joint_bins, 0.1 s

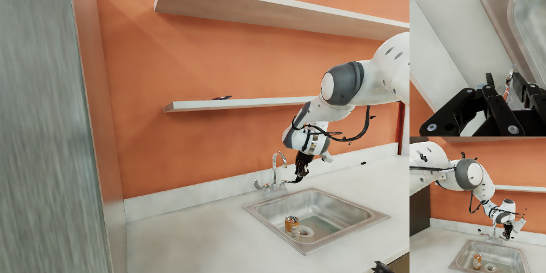R joints -28 56 -1 -79 22 158 -111, 727 -398 212, 43 -9 -90, -78 47 -42, 31. Camera -46 429 591, 92 -36 -13, -37 -93 -6

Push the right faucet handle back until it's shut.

129 130 127 131 126 127 127 93
